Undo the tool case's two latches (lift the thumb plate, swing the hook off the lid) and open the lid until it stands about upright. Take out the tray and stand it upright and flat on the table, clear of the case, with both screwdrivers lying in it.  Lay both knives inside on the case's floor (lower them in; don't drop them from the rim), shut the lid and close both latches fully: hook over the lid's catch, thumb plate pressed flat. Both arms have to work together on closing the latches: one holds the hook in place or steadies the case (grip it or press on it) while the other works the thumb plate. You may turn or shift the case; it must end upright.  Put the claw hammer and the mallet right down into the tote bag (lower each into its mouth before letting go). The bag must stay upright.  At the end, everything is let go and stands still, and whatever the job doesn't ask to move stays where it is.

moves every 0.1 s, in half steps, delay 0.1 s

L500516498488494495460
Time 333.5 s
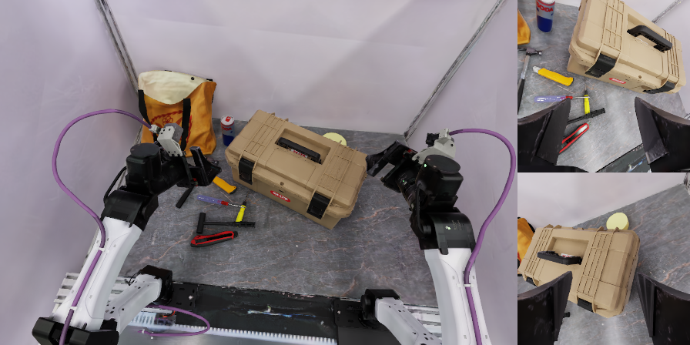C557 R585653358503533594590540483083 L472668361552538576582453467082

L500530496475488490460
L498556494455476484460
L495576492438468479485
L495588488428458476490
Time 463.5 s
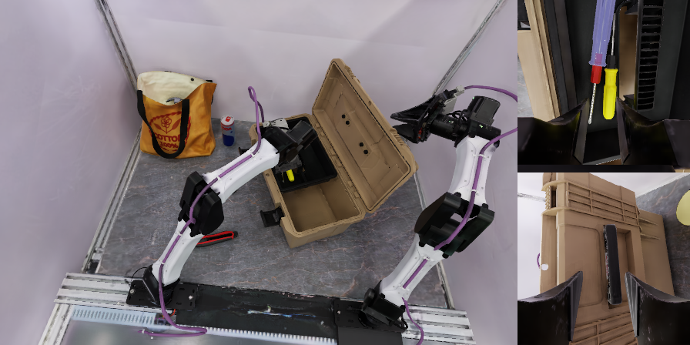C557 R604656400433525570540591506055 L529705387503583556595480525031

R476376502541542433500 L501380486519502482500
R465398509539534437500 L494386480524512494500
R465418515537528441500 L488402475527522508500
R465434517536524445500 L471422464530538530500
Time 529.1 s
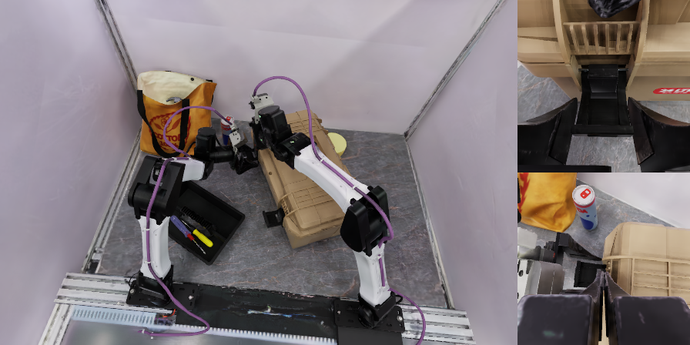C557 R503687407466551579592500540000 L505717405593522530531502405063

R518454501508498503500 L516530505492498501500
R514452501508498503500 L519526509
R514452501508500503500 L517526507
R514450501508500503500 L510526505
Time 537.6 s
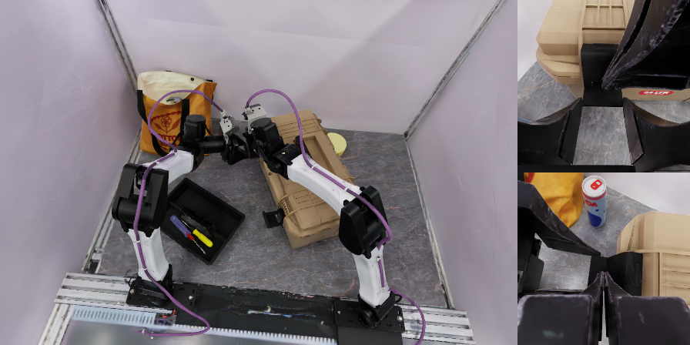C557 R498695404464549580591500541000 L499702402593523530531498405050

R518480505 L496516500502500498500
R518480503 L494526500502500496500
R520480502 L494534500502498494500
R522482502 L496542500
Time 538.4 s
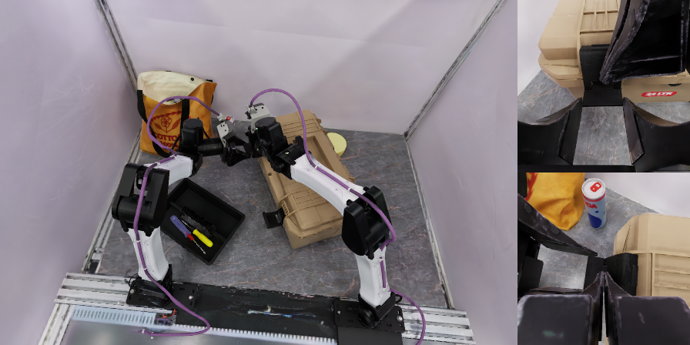C557 R499693404462547579591502542000 L499701402594516530529504405050

R519496507 L498564504486494501500
R519496507 L500568504484494501500
R519496507 L500572506484494501500
R519498507 L500574506482494503500
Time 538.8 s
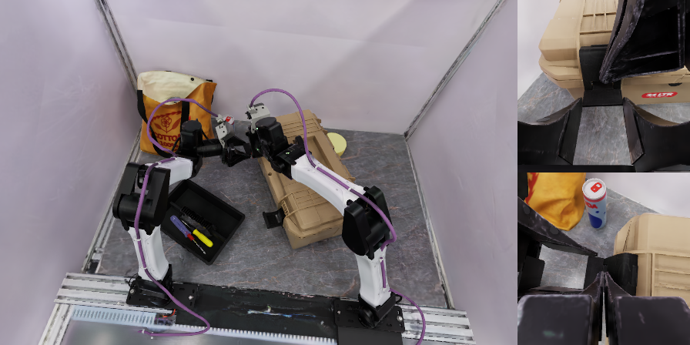C557 R499693404461547579590502543000 L499701402595512529529505404050

R517498507 L500572506480494506500
R512502505 L500572504478492506500
R512504505 L498572504479492508500
R510504505 L498572504479492508500
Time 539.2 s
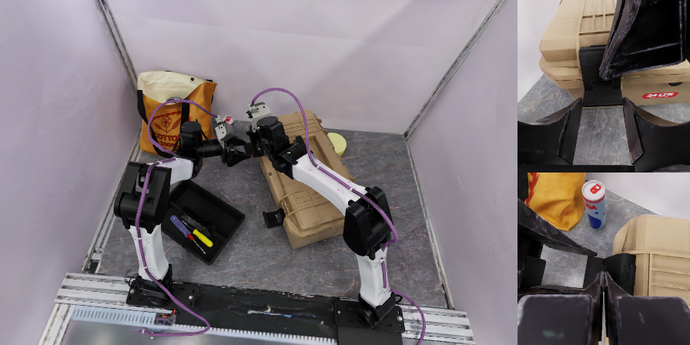C557 R500692404461547579590502543000 L499702402595511529528506404050

R510504505 L498572504479492508500
R510504505 L498570504479492508500
R508504503 L498564502479492508500
R504504502 L498548500480492506500
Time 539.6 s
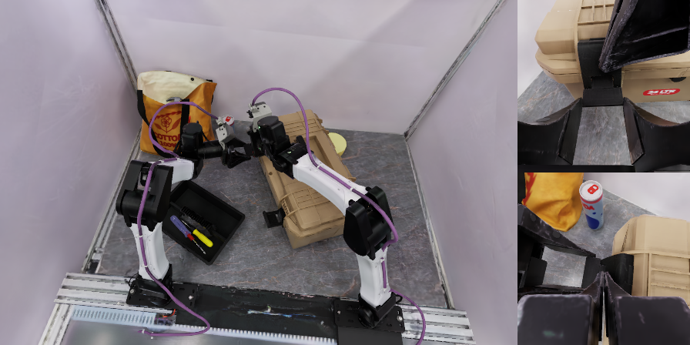C557 R501692405463547580591500542000 L499707403595513528528504404050

R500504498 L498526498486492503500
R498504498 L498506498494496500500
R498504498 L496500498
R498504498 L496498498
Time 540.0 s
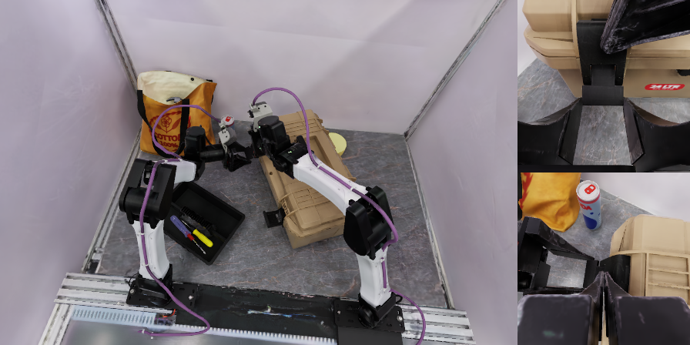C557 R501693405463547580591500542000 L499711403594516530531500405050

R498504498 L496498498
R498504498 L496496498
R498504498 L496496498
R498504498 L496498498
R498504498 L498498498
L498498496
L500498496
R498502498498498500490 L500496496498500500514
R496502498 L502496496498500500510
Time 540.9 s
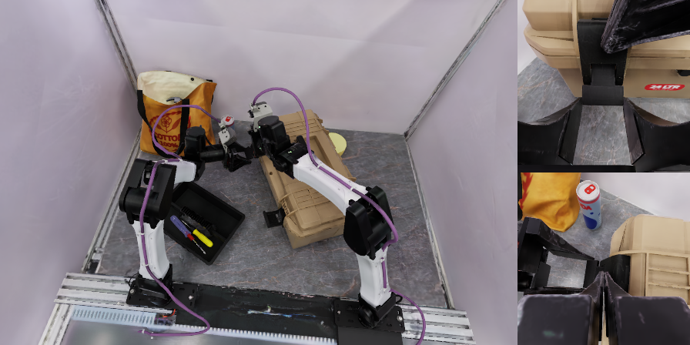C557 R501693405463547580591500541000 L499711403594516531531499405052

R494498496 L500492498502502502506
R492494497 L499472510514502501500
R488476497 L495464514518502503500
R484460495 L495462514518502503500
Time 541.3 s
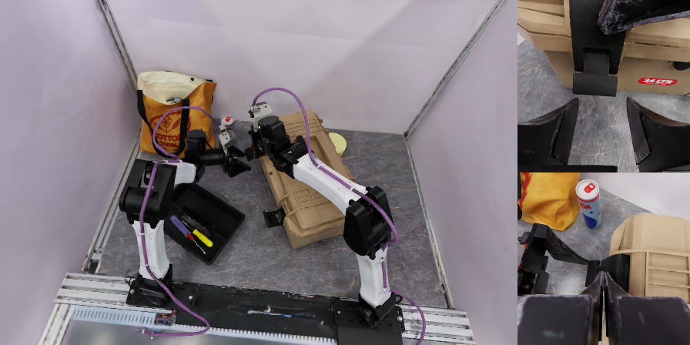C557 R502693405464547580591500541000 L499715400594520529531490406060

R488448497 L491458515518502505500
R488450501 L489454517520500504500
R482468495500492502500 L492454521522500504500
R482484495500490504500 L492454521524500504500
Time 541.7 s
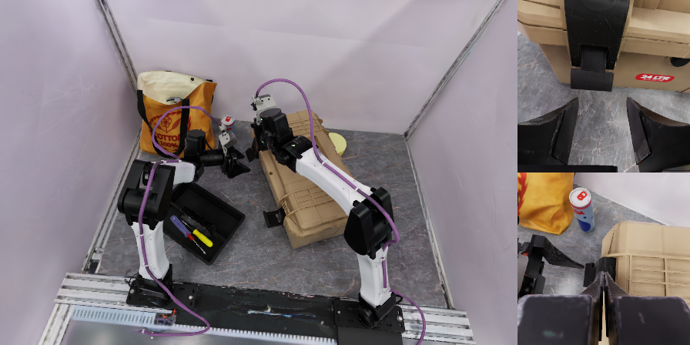C557 R506686406468548582593499537000 L498716398593523528531488406060

R480490496500488504500 L492458523522500504500
R482492495502488506500 L492458523522500504500
R480490496502486506500 L492456525522500502500
R473494492502484506500 L494454525524500502500
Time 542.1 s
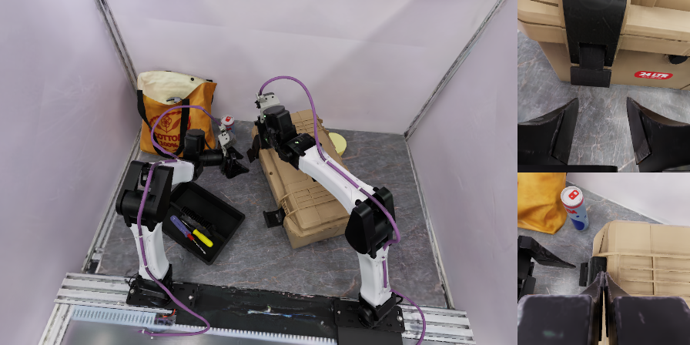C557 R509687408471550582594498535000 L497716397593525527531488406060

R469498488505484508500 L494456527524500502500
R465502487505482508500 L494454525524500502500
R465500487503484508500 L496454526524500502500
R467500487502484506500 L496454526524500500500
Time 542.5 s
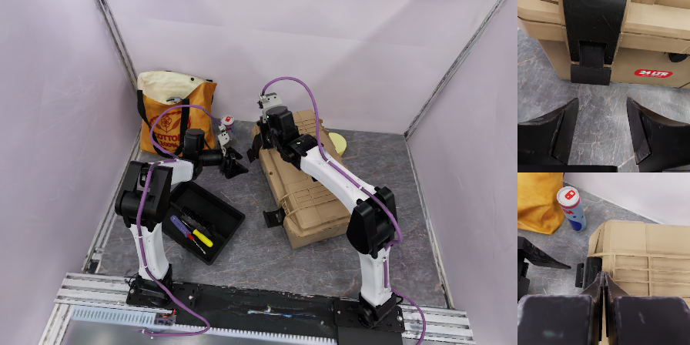C557 R509687408470548582593498536000 L496716397593526527531488406060

R467498489500484506500 L498454528524500500500
R467498489500484506500 L498456526524500500500
R467498489500486506500 L498458524522500500500
R467498487500486506500 L499470516516500501500
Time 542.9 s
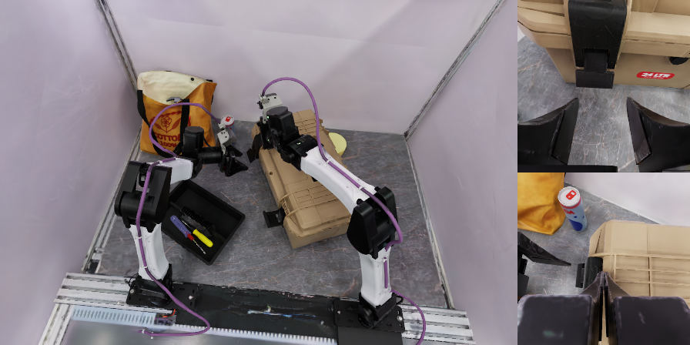C557 R509687408469548582593498536000 L496712400593524528531494405060

R469498488500486506500 L499486510510500499500
R473496490502488504500 L500500504
R477490494502492504500 L500506502
R482488495504496504500 L500508500
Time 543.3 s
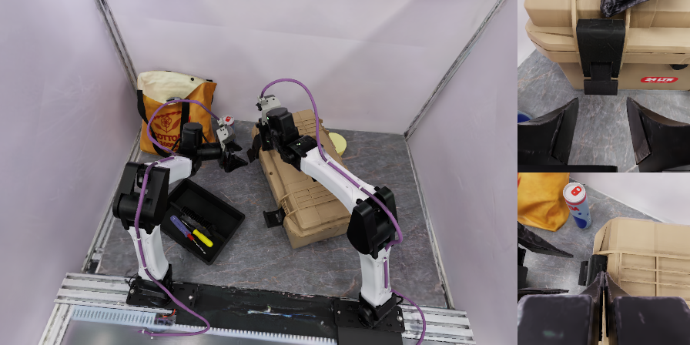C557 R508689407465549580592499540000 L496709401593522530531499405060

R488488499 L500510498
R492488501 L500512498
R494492498 L500512496
R498494498 L500512496
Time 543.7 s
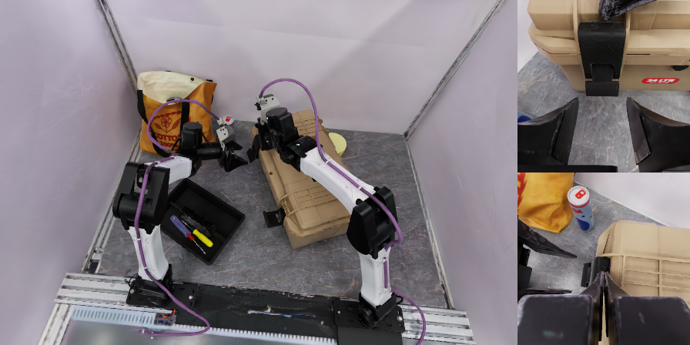C557 R506687407464548580591500541000 L496708401593522530531500405060

L500514496
L500514496
L500514496
L500512496
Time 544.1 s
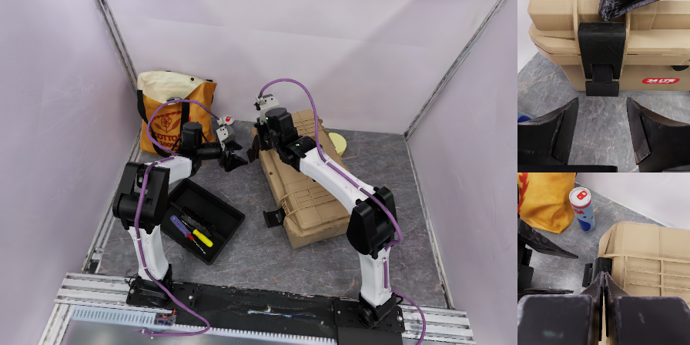C557 R506687407464548580591500541000 L496709401593522530531500405060

L500510498
L500508498
L500508498
L500508498
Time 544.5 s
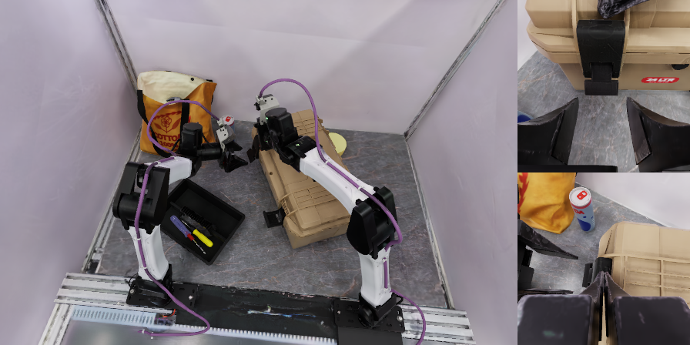C557 R506687407464548580591500541000 L496709401593522530531500405060

L500506500
hold
hold
hold
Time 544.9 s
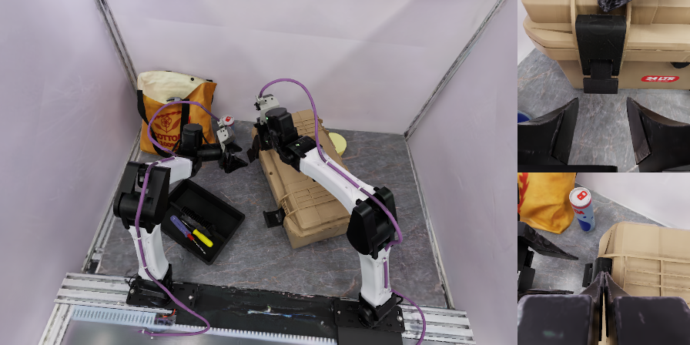C557 R506687407464547580591500541000 L496710401593523530531498405060

hold
hold
hold
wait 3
R500520504 L502500502500500500466
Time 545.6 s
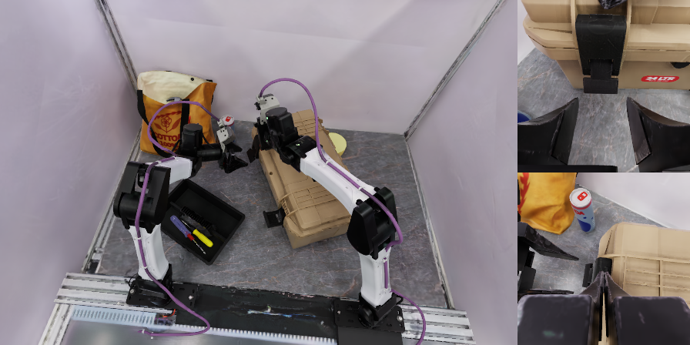C557 R506687407464547580591500541000 L496710401593523530531498405060

R502538506 L506502506500502500466
R502544506 L511508507500502500477
R500540506 L515510511500504500500
R498528506 L519506513
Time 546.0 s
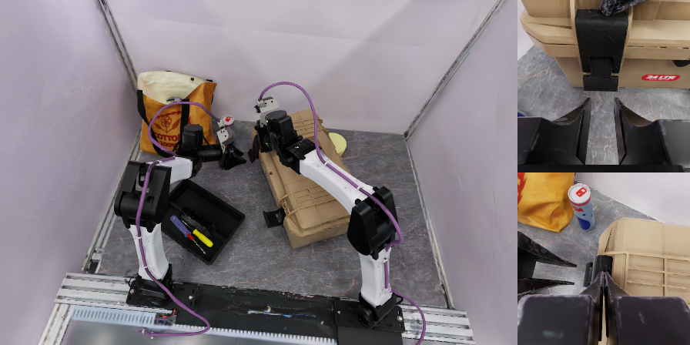C557 R506690407464547581591500541000 L496713401593524529531496405026

R500530504 L519496515506506500500
R502530502 L523496514506504500500
R502530502 L529502512508504499500
R502530500 L537506511506504500500
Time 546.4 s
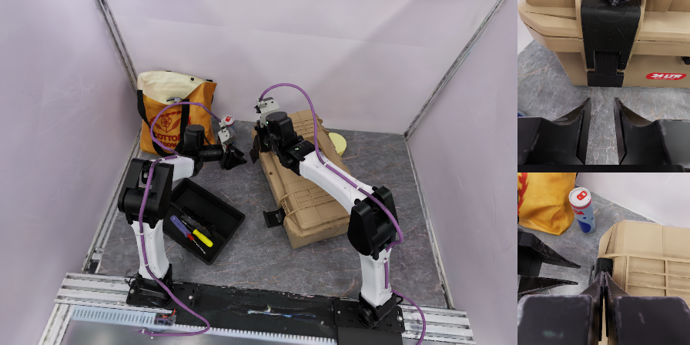C557 R506690407463545581591501541000 L497715403593524529531496405026

R502530500494500496500 L541506511506504500500
R502530500494500496500 L535498513506502500500
R502530498494500496500 L531490516508500499500
R500530498494500496500 L527486518510498499500
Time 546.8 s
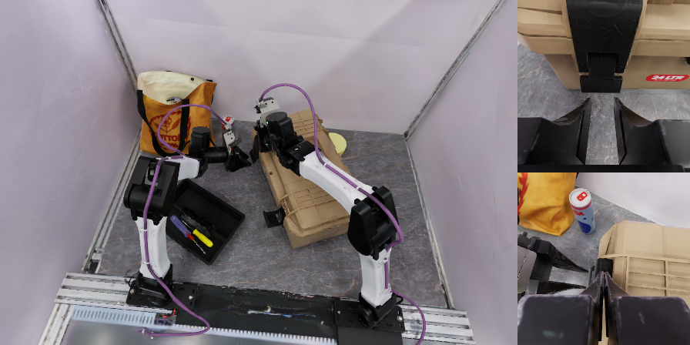C557 R506690407463544582591501541000 L501718403594524526528495404026

R500528498494500496500 L527488518508498499500
R502528496494500494500 L527488518508498499500
R502528498494500494500 L529486518508498499500
R502526498494500494500 L533482517510500499500
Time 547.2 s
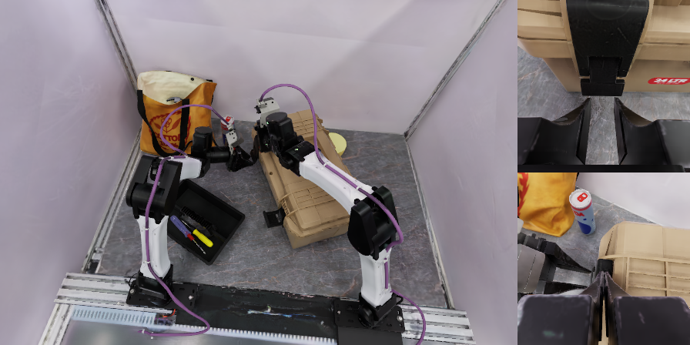C557 R506690408463544582591501541000 L502719403593524526529494404026

R502526498494500496500 L531480516510500499500
R502526498494500496500 L527478514510500499500
R502526498494500496500 L523474512512500499500
R502524496494500496500 L521474512512500499500
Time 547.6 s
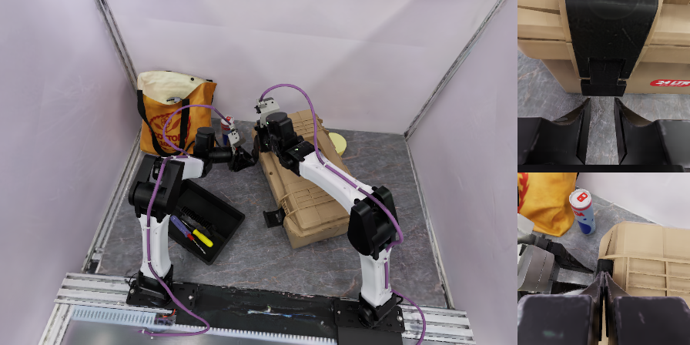C557 R506690408463544582591501541000 L503720404593525527529494405026

R502524496494500496500 L521474512512500499500
R502524496494500496500 L521474512512500499500
R502524498494500496500 L519472511512502499500
R502522498494500496500 L515472509510502497500
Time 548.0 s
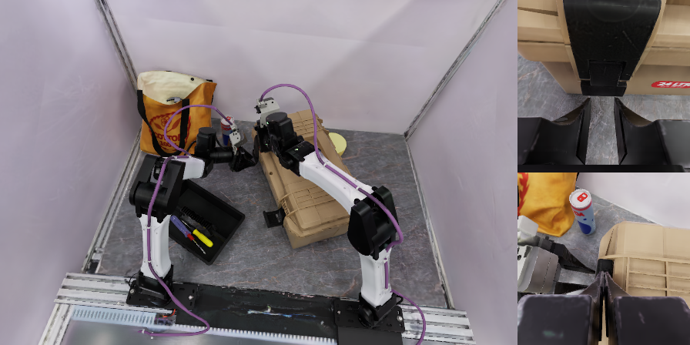C557 R506690408463544582591501541000 L505720405593525527529495404026

R502522496494500494500 L506478506508502497500
R502522496494500494500 L500490502
R502522496494500496500 L500490502
R502522496494500496500 L500490502
R502522496494500496500 L500490502
R502522496494500496500 L500490502
R502522498494500496500 L500490502
R502522496494500496500 L500492502
R502522496494500496500 L500492502
R502522496494500496500 L500490502
R502522498494500496500 L500492502
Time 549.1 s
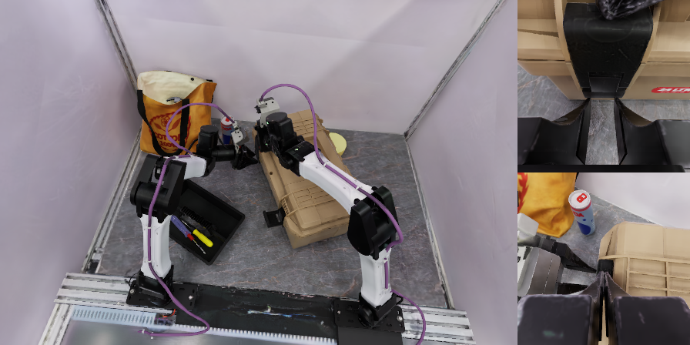C557 R506690408463544582592501540000 L506718405593524527529497404026

R502522498494500496500 L500492500
R502522496494500494500 L500494500
R502522496494500496500 L500496500
R502522496494500496500 L500496500
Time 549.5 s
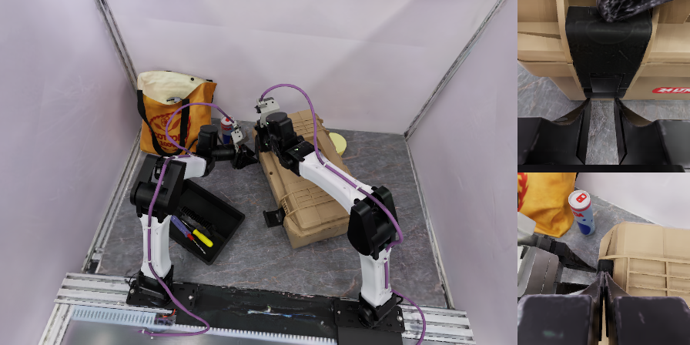C557 R506690408463544582592501540000 L506718406593523528529498404026

R502520498496500496500
R502520498496500496500
R502522496494500496500
R502522496494498496500
R502522496494498496500
R502522496494500496500
R502522496494500496500
R502522496494498494500
R502522496494500496500
R502508498494500496500 L483498493500500500540
R500494500496498496500 L465500489500500500540
R500472500496500496500 L436506477498500500530
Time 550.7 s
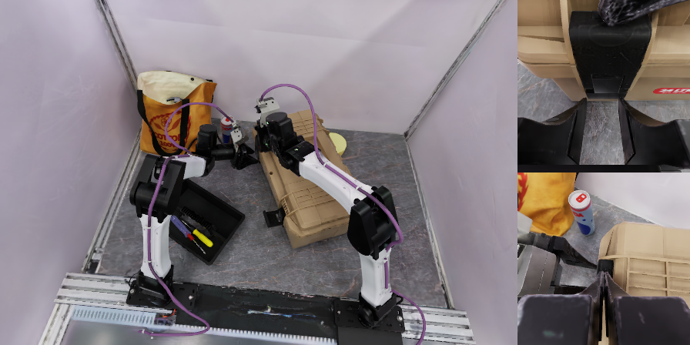C557 R506690408464544582592501540000 L506715406594521528528501404064

R500450498 L411524463492500503500
R508430477 L389548443484496505500
R515410459 L388564425481496508500
R529396415504500504500 L419566386477498508500
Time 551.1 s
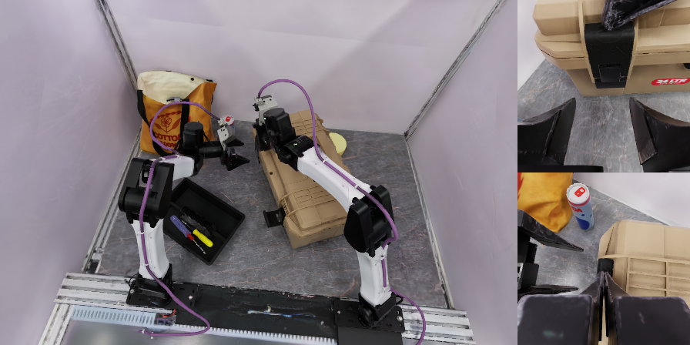C557 R506690407465550579592499540000 L493710403594518530529507405068

R543382378508500505500 L447562358476502506500
R554380341513500507500 L484558325476502504500
R567378330517502509500 L509556307478502504500
R558364349530506520500 L532556297480500504500
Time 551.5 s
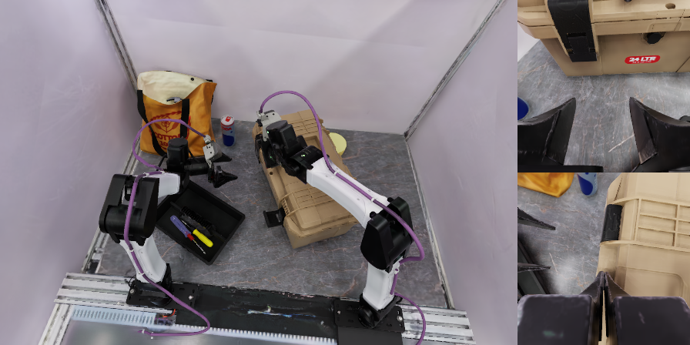C557 R514693383468563571590496544000 L488712381594519528527506404068

R548358366536506527500 L548554298480496506500
R541374386538508529500 L554554323480490506500
R532392401536508529500 L554558349479484508500
R526406422532510528500 L556564399475480508500
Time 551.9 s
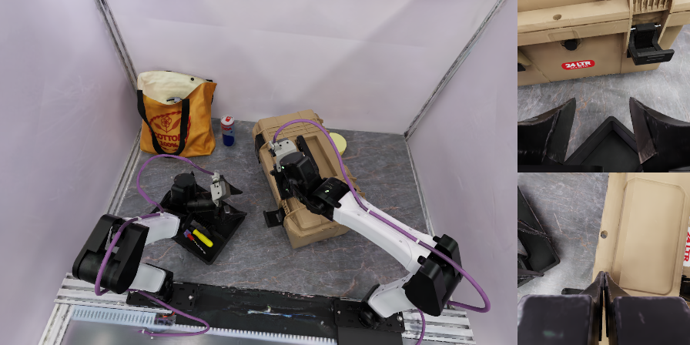C557 R522690358468562572589494545000 L500710349597516520518509402068

R521412434532510530500 L557570437473476510500
R520420452528512526500 L553572482473472514500
R517422465526512526500 L549576506475470516500
R507412487526510528500 L538574523477472516500
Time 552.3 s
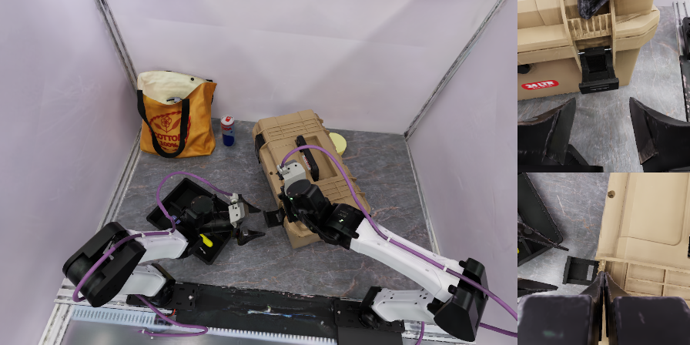C557 R526691346468559574589493545000 L514712338597516518518506402068

R502412504526510528500 L533560534481474514500
R499412512524508528500 L512554527485478513500
R497414514524508526500 L493554519485480513500
R497414514524506526500 L481558514485484515500
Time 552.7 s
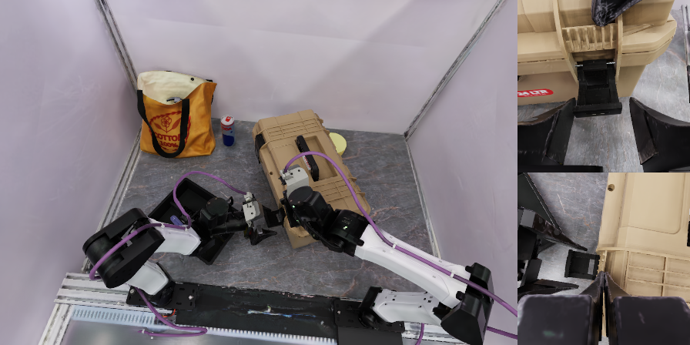C557 R526691345468558575590494543000 L520712341596515523522504403068

R497414514524506526500 L479562510483486517500
R495416514522504524500 L478566506483488517500
R491426515520504523500 L478566506483488517500
R485444513516502519500 L480562504483488517500
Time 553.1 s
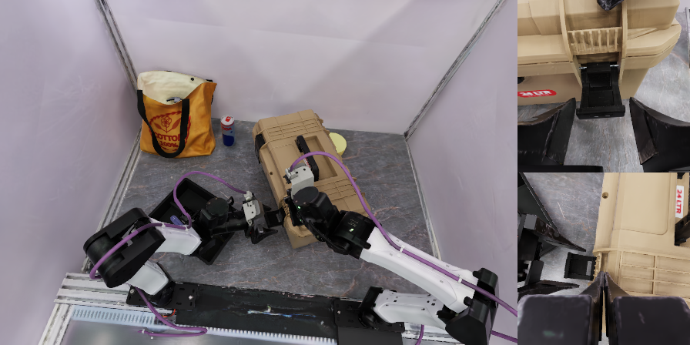C557 R528686345468554578591495541000 L520713342596515524524504403068

R483460513511500513500 L482550499487492515500
R485470509507498509500 L484536495491496511500
R488478505505498508500 L488526495492498507500
R492488503 L494514494
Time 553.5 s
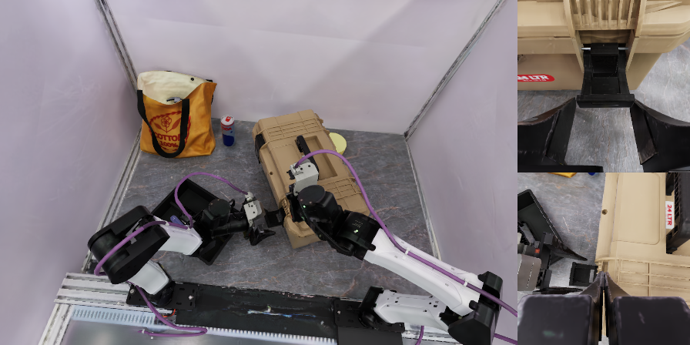C557 R526681346465547581592499540000 L518718342594522527528500404068

L500504496
R498506498
R500506498 L502496500
R500506498
